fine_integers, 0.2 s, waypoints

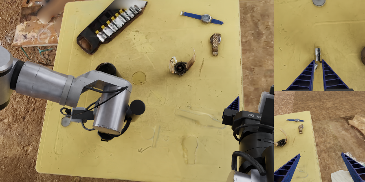R 440 -203 166, 80 16 -57, 18 -98 -2, 103. L 252 194 28, -13 38 -91, 95 32 0, 20. Camera 209 -135 857, 20 32 -93, 40 -89 -22
43984,-20300,16611,-26914,-2275,-13995,10340,25236,19392,2770,-16290,-22582,-3431,2001

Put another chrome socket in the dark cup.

43984,-20300,16611,-26914,-2275,-13995,10340,25098,19514,2361,-16321,-22559,-3416,2062
